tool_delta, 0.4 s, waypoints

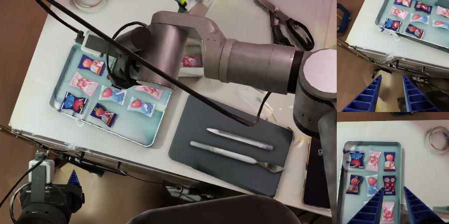R -115 916 288, -45 87 21, 31 -7 95, 42. L -231 935 41, 1 77 64, 100 0 -1, 43. Camera 1009, 0 98 19, 100 0 0

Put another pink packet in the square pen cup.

R549440568494534522501 L500500500500500500499
